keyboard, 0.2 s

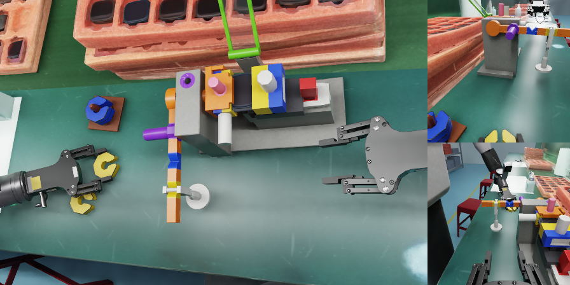R -34 536 102, -98 21 -2, -2 0 100, 39. L -469 680 148, 89 37 27, 29 0 -96, 50. Camera 696, -33 92 24, 94 34 0

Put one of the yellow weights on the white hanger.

L> d3 r18 s2 x20
